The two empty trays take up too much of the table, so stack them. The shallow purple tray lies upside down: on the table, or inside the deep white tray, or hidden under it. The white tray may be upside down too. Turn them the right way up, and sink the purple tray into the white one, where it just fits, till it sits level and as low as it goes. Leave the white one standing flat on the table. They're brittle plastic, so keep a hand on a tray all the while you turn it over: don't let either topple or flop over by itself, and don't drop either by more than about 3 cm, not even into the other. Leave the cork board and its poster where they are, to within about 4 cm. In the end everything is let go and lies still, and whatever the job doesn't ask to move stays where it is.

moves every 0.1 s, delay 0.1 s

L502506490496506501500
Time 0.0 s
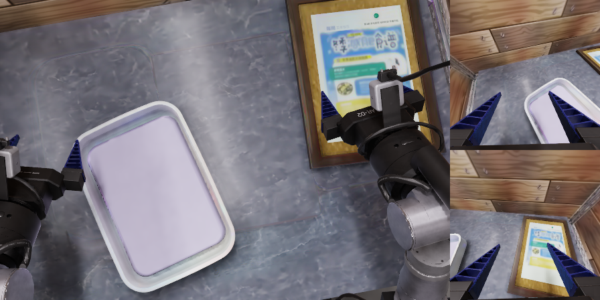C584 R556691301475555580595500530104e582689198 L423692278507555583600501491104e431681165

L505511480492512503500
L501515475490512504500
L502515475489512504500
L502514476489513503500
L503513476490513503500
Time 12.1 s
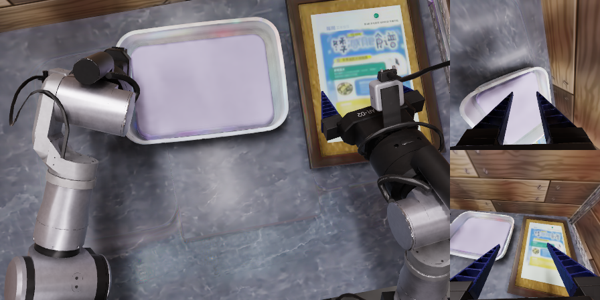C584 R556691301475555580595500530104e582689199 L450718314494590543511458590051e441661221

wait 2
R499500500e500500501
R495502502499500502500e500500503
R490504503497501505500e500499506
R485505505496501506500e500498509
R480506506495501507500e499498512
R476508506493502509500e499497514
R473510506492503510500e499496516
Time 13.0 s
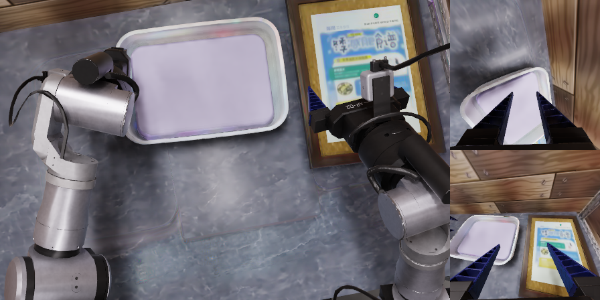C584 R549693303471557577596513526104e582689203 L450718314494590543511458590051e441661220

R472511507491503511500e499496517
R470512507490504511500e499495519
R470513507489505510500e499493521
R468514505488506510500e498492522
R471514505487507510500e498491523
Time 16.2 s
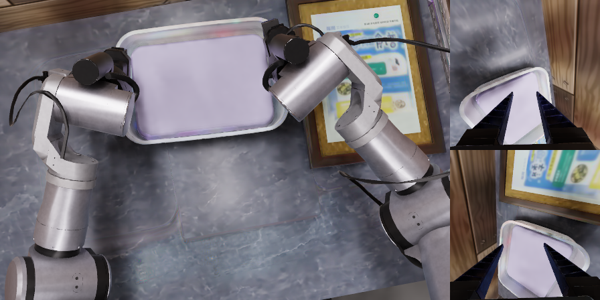C584 R525719323496590543531542414070e575660246 L450718314494590543511458590051e441661220

R498507500499499500481 L500507500499500500500
R498506500500499500493 L500507500
R499507500 L500505500
R499508500 L500505500
R499507500 L500507500
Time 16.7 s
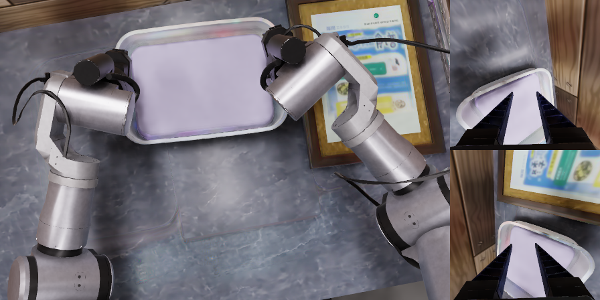C584 R525721323496591542531541414051e574660246 L450721314494590542510459590051e441661220

R499507500 L500507500
R498507499 L500507500499500500500
R499506499 L499506500
R499507499 L500504500
R499508499 L501505500
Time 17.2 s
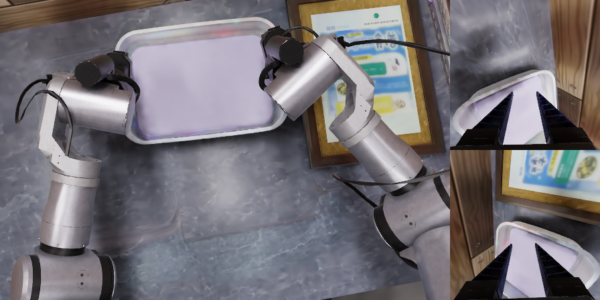C584 R525724324496590542531541414051e574661246 L449725314494591542510459591051e442662221

R499508498e501498501 L501506500
R500508498e502498502 L500507499
R502506500 L500507500
R500506500 L500507499
R499507499 L500507499
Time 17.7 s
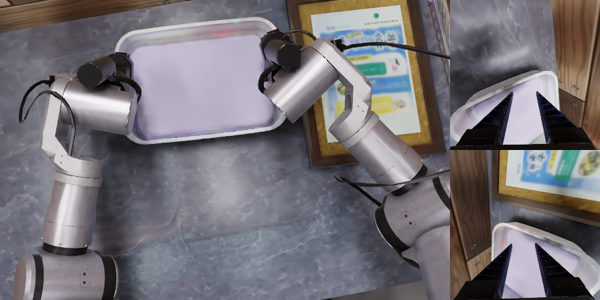C584 R525727323496591542531541414051e574661246 L450727314494591542510459591051e443662221

R499507498 L500507500
R499507498 L501507499
R500508499 L501506499
R499508499 L500506500
R500508498 L500507500
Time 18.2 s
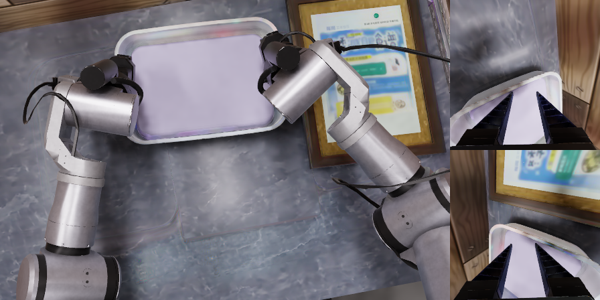C584 R525730324496591542531541414051e573661245 L450731314494591542510459591051e444663220

R499508498 L500506500
R500508498 L501505500
R500507498 L500506500
R500507499e500497502 L500506500
R499508499e500497502 L500506499
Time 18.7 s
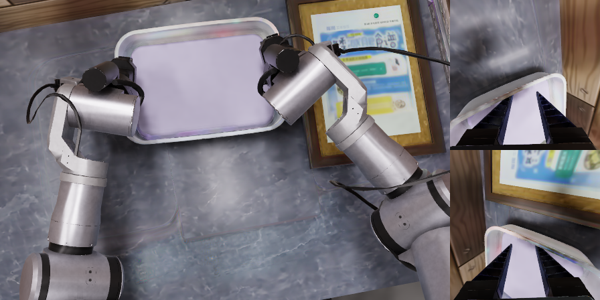C584 R524734323496591542531541414051e573662245 L450734314494591542510459591051e445663221

R501506500 L500506499
R500505499 L500506499
R499505499 L500506499
R499507499 L500506499
R500507499 L499507499
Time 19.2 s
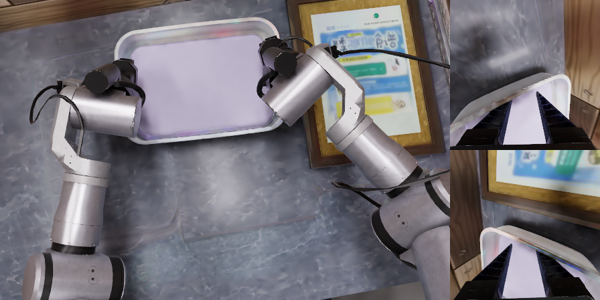C584 R524736324496591542531541414051e572661245 L450736314494591542510459591051e446664221

R501506499 L499506499
R501504499 L499503499
R501503498 L499502499
R501503498 L499502498
R501503498 L499502498
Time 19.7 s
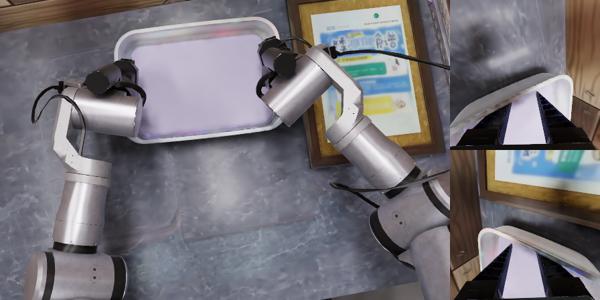C584 R524737324496590543531542415051e572661245 L450737315494591542510459591051e446664221

R501503498 L499502498
R501503498 L499502498
R501503498 L499502498
R501503498 L499502499
R501503498 L499502499
R499503497 L501502498
R498503497 L502502498
R497503497 L504502499
R495503497 L505502499
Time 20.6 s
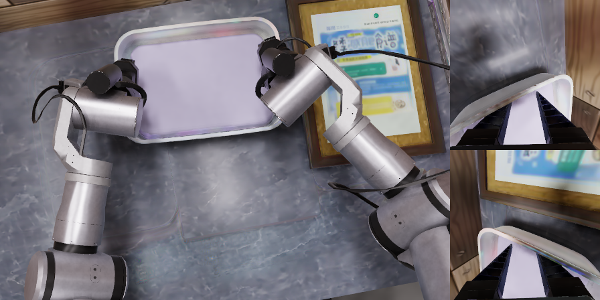C584 R524737324496590543531541415051e571661245 L450738315494591542510459591051e446664221

R494502497 L507502499
R493502497 L508501499
R492502496 L509501500
R492501496 L508500500
R491501496 L509500500
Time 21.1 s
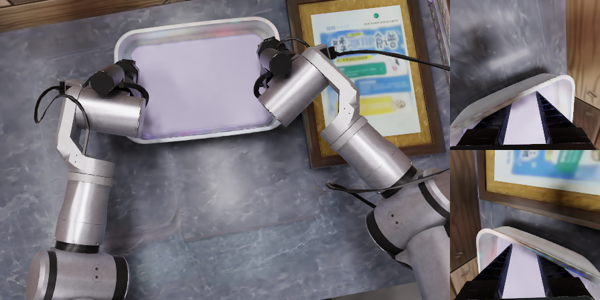C584 R524738324498590543531541414051e570661245 L450738314492591541510459591050e447664221

R490501496 L510500500
R489501496 L510500500
R490500496 L510500501
R490500496 L510500500
R490500496 L510500500
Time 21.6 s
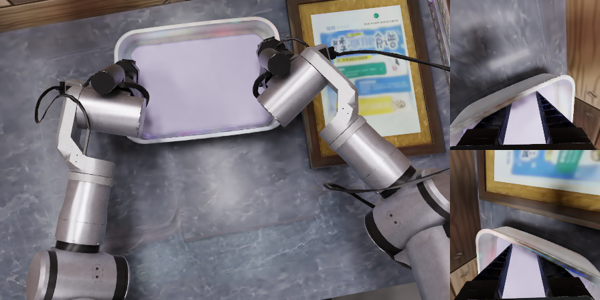C584 R524738324498591542531541414051e570661245 L450738314492591541510459591050e447664221

R490500496 L510500501
R490500496 L510500501
R490500496 L510500500
R490500496 L510500500
R489500496 L510499500
R490498496 L510497500
R489496496 L510496501
R488492497 L510492502
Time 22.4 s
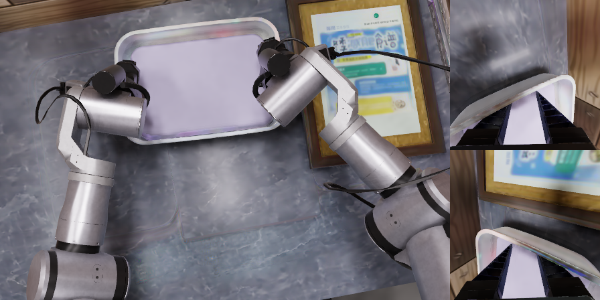C584 R525738324499591542531540414051e570661245 L450738314492591541510460591050e447664221

R488489497 L510488503
R487484498 L511483504
R487481498 L511480504502500498500
R486476499500499503500 L511475505502501497500
R485473499500499503500 L511473504501501497500
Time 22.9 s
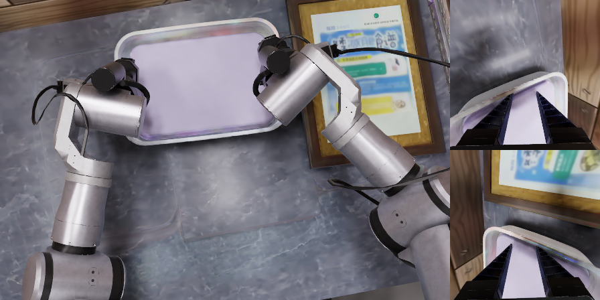C584 R525732323500591541531539414051e572659246 L450732313492591540510461591051e445663221

R485471499501499503500 L511470505
R486472498500499503500e506490507 L512469506502501498500
R485477498500498504500e504490506 L512475506502502498500
R486482499501498503500 L513480506502502498500
R486491496500498503500 L512487504502501498500
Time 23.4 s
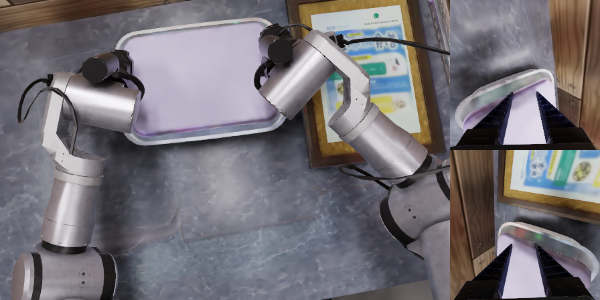C584 R525721324500591542531540414051e574656249 L450721313491591540510461592051e443661221

R486494497500498503500 L512491505502501497500
R486496496500498503500 L512495504502502497500
R485496496500498503500 L511496504501502498500
R486497497500498503500 L512495504501501498500
R486497497499498503500 L512495504502501498500
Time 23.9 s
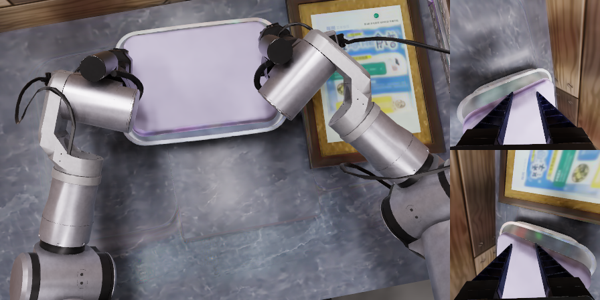C584 R524720324500591542531540414051e574655249 L450720314491591540509460591051e442661222

R486497497499498503500 L512496503502502498500
R486497497500498503500 L512497503501502498500
R486498496500498503500 L511496504501502498500
R486498496500498503500 L512496504501501498500
R486498497500499503500 L512496503501501497500
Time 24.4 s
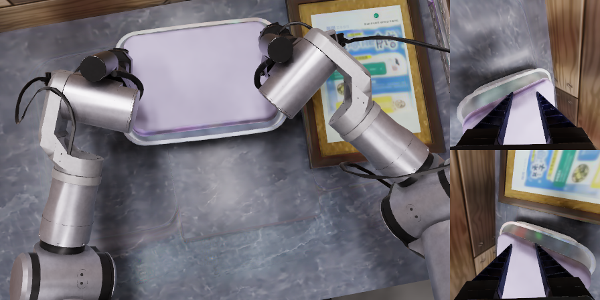C584 R524720324500591542531540414051e574655249 L450720314491591540509460591051e442661222

R486498497500499503500 L512496503501502497500
R486498496500498503500 L512496503501502498500
R485497496500498503500 L511496503
R485497496500498503500 L511496503
R486497497500498503500 L512496503
R486497497500498503500 L512496503
R488496488500498503500 L514495495
R490494480500498503500 L515493485
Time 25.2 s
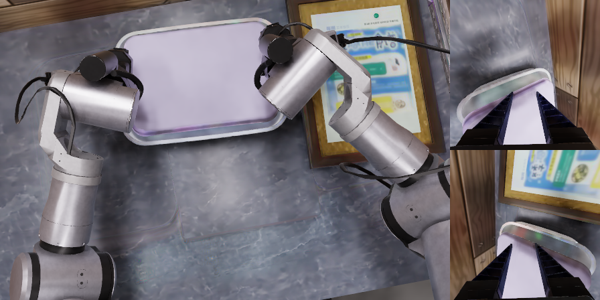C584 R525720323500591542531540414051e575656249 L450720313492591540509461591051e442661221

R491496471500497503500 L518494476502501498500
R493497465500497503500 L519495471502501498500
R491498474500497503500 L517496481502502498500
R490497475500497503500 L517495481502502498500
R493497468500497503500 L519496472
